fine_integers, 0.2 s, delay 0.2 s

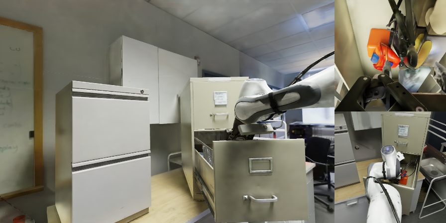R 522 -220 373, 45 -27 -85, 51 86 0, 64. Camera 45 525 531, 82 -57 3, -57 -82 -2
52152,-21976,37346,6861,25128,-1991,6363

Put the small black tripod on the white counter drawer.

52683,-22646,35581,7169,25010,-2014,6387
